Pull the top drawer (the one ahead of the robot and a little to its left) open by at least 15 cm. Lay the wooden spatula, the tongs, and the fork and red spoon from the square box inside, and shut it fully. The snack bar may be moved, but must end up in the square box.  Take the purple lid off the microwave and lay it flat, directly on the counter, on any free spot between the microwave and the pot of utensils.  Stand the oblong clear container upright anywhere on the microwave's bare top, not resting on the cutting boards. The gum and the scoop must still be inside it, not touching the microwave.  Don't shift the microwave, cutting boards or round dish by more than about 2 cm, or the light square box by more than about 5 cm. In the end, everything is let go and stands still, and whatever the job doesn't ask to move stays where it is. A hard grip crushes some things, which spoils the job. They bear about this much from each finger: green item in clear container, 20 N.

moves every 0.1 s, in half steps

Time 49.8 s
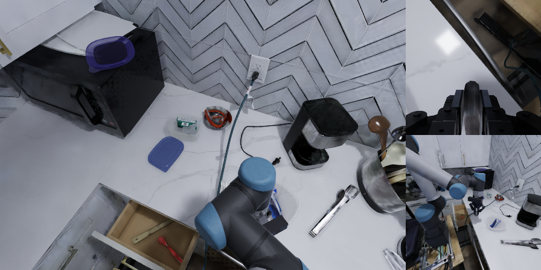C553 R528678292508598484411500454014

R295590545515452508490
R281590520513452511490
R282584492513452511490
R298574467511454511490
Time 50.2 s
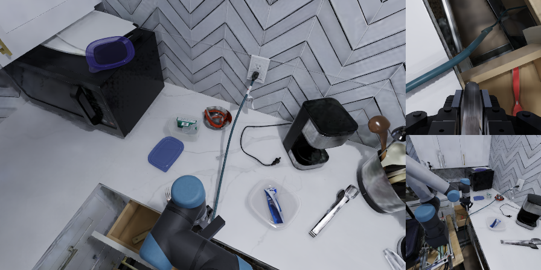C553 R490694294505600495429500430014

R329560452509458510490
R370544451507468509490
R419526464504480507490
R464510483501492504490
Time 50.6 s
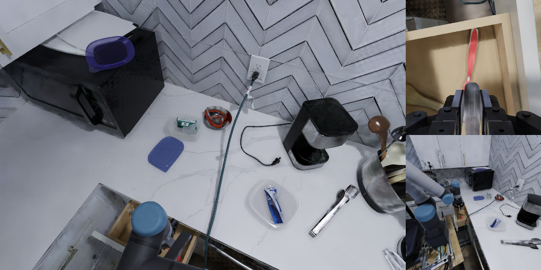C553 R468701287500600500443500418014

R493502496
hold
hold
hold
R501512502
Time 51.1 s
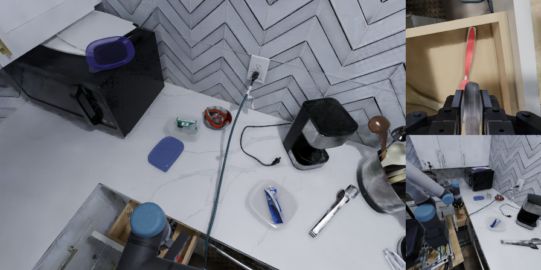C553 R467702287500600500443500418014

R501524502
R500534500
R499534498
R499534498
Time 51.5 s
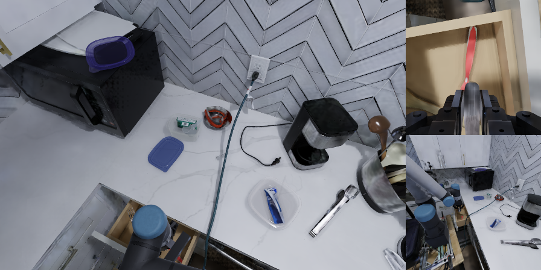C553 R468707287500600500443500418014

R500534500
R500534500
R499528498
R499528498
